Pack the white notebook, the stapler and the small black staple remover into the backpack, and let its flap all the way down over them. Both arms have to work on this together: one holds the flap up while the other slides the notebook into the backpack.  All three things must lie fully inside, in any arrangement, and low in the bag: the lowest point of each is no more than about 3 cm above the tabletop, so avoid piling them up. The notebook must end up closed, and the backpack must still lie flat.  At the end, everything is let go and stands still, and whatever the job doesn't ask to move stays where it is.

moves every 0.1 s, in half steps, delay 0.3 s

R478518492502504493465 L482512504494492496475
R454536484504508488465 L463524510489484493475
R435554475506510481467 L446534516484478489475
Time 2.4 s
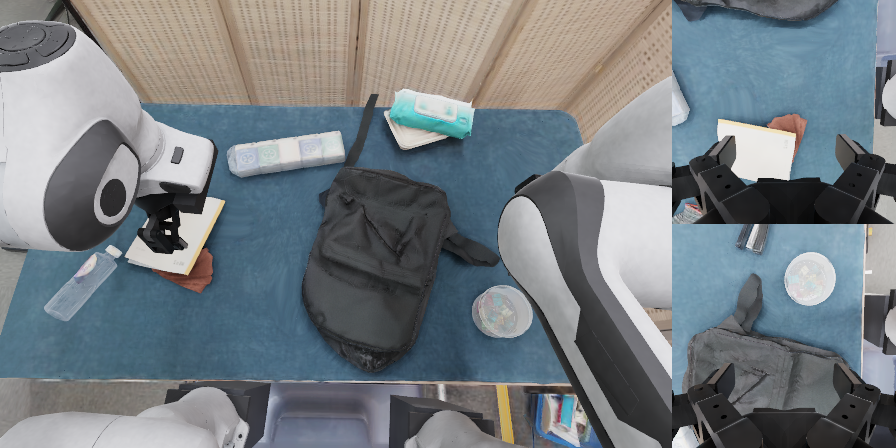C568 R570634294500600500491500400085e558550175 L444636303500600498491498400085e435550186

R444550472506508485483 L454532515484480491490
R442552467508510485500 L454536520482480489500
R444552464509512484500 L455538522479478488500
R437558462511514482500 L449540524478476486500
R449548468510510486500 L460532520482480489500
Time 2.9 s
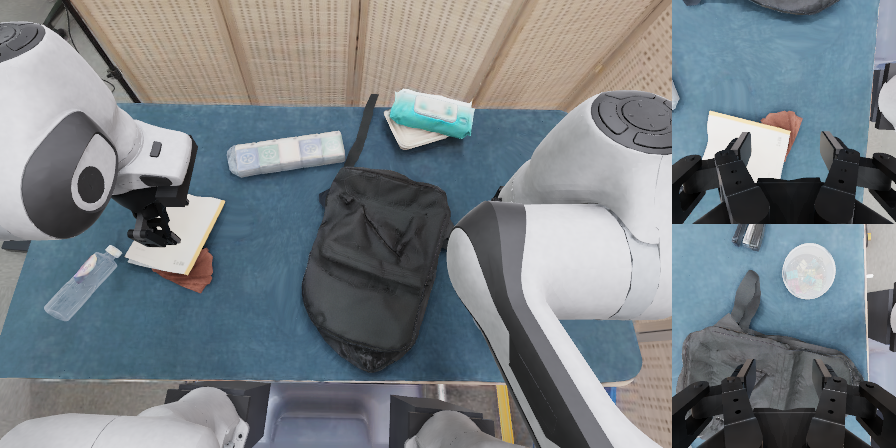C568 R562639293508600501488502401050e557551174 L437639304504600494499494400060e435548190

R447550467510510486500 L458532520481480487500
R444552466510512486500 L458532520480480485500
R435558465509514484500 L452536520478476484500
R449548468509512489500 L461528515481482487500
R449550468509510489500 L456532515478482486500
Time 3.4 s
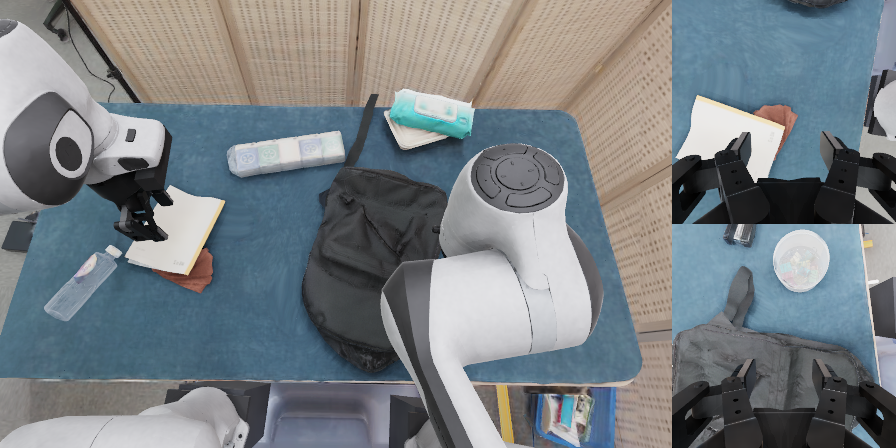C568 R552648289519598504483508402050e555553171 L429645307511598486511485402060e435544202

R447556469508512487500 L455534517478480486500
R438562466509514484500 L449536517477478482500
R434572459511514484500 L439542520475474481500
R433580453514512485500 L434546522475472481500
R445576455513512487500 L439544525475476483500
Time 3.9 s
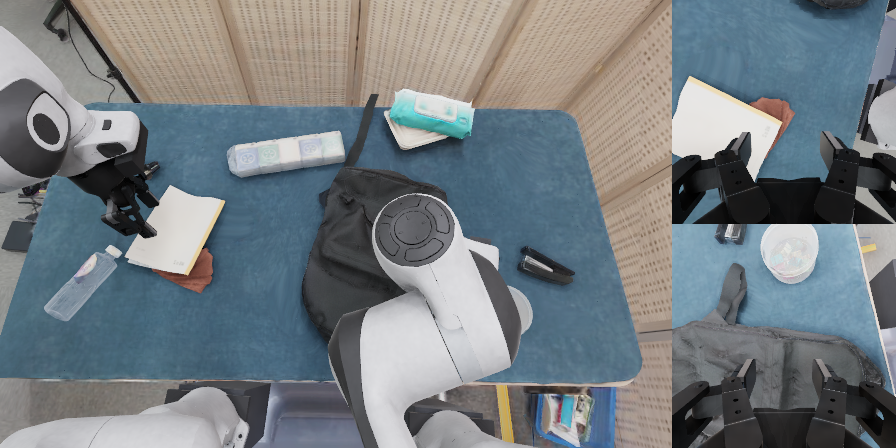C568 R542655284530595509479516404050e552554170 L420650309519596479523474406060e433543215

R455576448517510488500 L437546525475474481500
R461576441521510489500 L436548528474474479500
R471568444520508491500 L443540525477478482500
R481568437527506491500 L437544525477476480500
R489568430531506492500 L434546529475474481500
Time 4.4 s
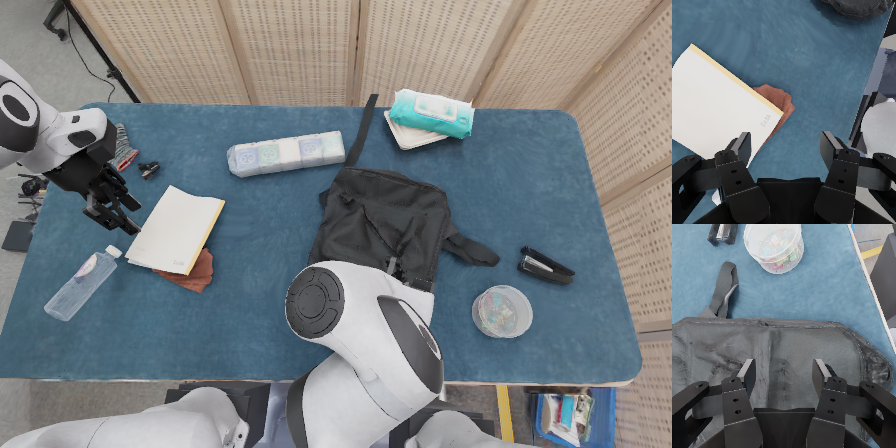C568 R531666277542589517476530408050e549554170 L409658312532590472537460416060e429544232

R498558437530504494500 L443540525479478482500
R503558434534504493500 L437544527477476480500
R506556435537504492500 L436546528477474480500
R507548445534502493500 L441540526479476482500
R508532466523502494500 L436544528477474482500
